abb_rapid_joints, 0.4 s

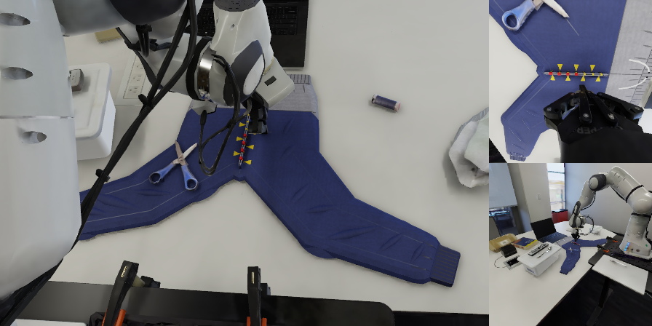R joints 3 54 -9 -109 18 162 71, 578 -80 35, 0 -1 -100, 100 -4 0, 1. Camera 4 -199 850, 51 16 -85, 9 -99 -13
MoveAbsJ [2.8,54.3,-8.6,-108.6,18.2,161.7,71.5], vmax, fine, tool0;
g_MoveTo 0.7;

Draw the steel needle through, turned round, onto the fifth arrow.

MoveAbsJ [2.4,55.2,-8.1,-107.0,18.8,161.0,72.2], vmax, fine, tool0;
g_MoveTo 0.0;
